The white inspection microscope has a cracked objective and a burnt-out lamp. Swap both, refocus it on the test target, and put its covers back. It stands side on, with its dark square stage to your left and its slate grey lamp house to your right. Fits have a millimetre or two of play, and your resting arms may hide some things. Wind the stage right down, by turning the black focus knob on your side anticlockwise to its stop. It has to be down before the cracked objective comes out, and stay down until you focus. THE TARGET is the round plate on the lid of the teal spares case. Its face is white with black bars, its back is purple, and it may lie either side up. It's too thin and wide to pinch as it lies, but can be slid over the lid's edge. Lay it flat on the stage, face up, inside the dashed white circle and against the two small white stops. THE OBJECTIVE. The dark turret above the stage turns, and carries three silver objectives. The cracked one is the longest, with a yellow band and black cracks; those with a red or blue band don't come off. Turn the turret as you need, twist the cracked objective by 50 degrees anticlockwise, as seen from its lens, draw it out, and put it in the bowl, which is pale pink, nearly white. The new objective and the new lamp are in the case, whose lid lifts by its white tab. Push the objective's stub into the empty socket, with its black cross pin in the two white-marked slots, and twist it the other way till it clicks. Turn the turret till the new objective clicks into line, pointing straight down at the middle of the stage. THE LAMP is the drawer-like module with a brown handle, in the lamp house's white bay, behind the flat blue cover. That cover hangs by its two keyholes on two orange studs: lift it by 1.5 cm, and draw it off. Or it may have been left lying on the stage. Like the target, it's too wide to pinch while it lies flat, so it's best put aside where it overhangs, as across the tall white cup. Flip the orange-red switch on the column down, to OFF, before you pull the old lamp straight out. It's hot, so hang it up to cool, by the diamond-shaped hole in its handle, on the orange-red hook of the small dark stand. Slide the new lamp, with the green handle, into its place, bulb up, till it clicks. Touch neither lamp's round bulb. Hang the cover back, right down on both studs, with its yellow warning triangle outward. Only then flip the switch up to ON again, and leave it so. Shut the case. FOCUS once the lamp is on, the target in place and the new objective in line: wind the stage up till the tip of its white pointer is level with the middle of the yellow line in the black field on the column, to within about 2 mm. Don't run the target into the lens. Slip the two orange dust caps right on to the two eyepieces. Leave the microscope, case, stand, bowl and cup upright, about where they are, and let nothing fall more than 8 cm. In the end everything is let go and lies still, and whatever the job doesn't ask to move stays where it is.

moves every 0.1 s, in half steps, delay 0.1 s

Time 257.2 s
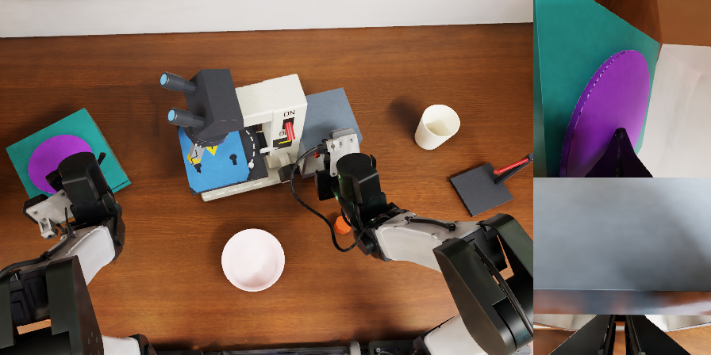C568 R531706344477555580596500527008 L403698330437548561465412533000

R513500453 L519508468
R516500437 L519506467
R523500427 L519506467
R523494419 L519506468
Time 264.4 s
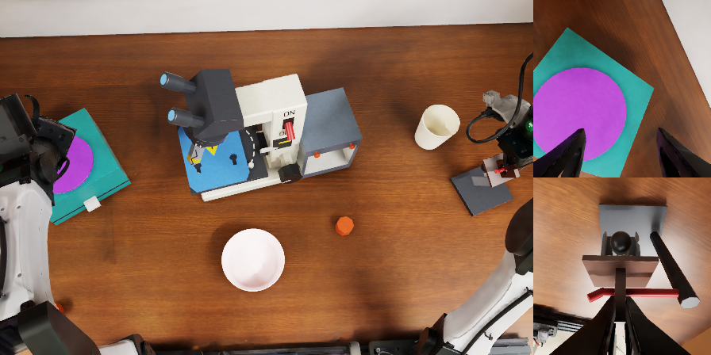C568 R611686330507598483592501539008 L404677336472577558546458578058

L454494542470542513500
L454504540469540511500
L456514538467540511500
L457524533467538511500
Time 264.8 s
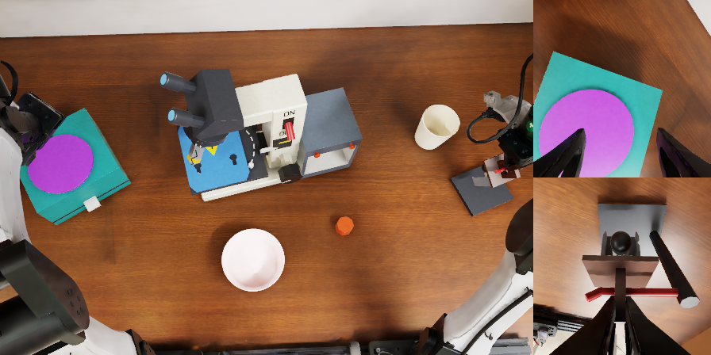C568 R611686330507598482592501538008 L398679343481587545562475574058

L458532531467538511500
L461542525465538510500
L463548522465538510500
L469532511477526510500
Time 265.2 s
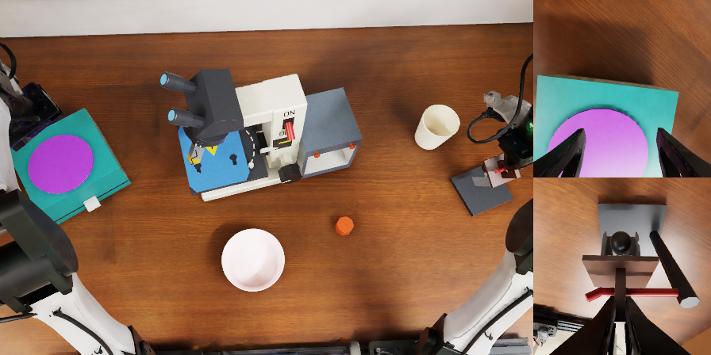C568 R611686330507598482592501538008 L394686349488595530576490564058

L475530506486518510500
L480526501489514510500
L482526501489510508500
L484530499491506508500
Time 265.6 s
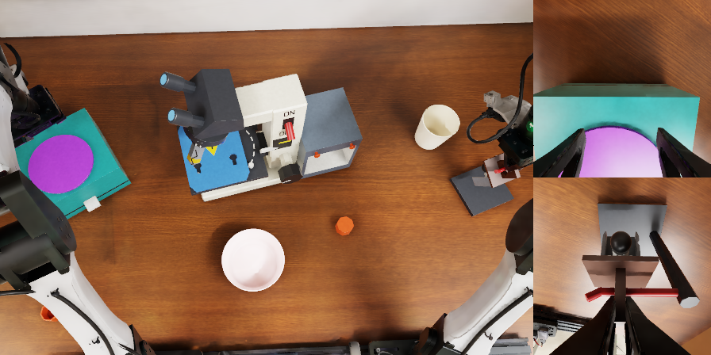C568 R611686330507598482592501538008 L392692350489597523582496556058

L483526497495504507500
L483518497497502507500
L490526489494500503500
L491530485492500503500
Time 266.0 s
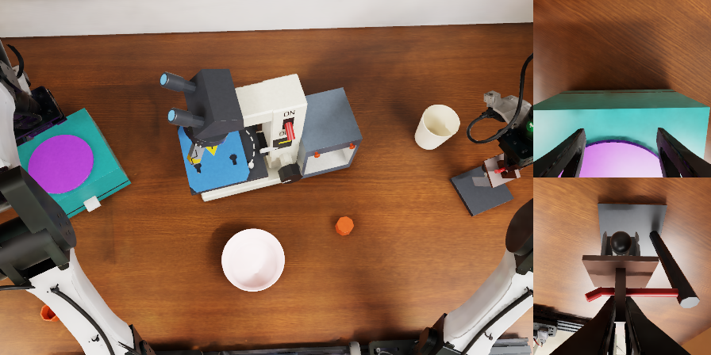C568 R611686330507598482592501538008 L391695352488596523584497555058

L493530485492500501500
L493530485492500501500
L492532487494500501500
L493532485492500501500
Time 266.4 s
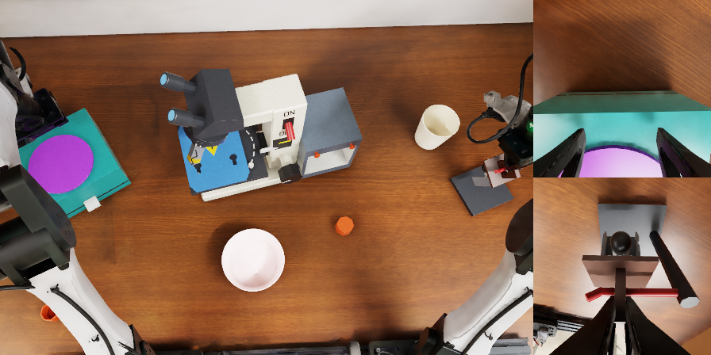C568 R611686330507598482592501538008 L391697352487596524584498555058

L493526485492500501500
L493522485492500501500
L493520485492500501500
L493520485492500501500
L493520485492500501500
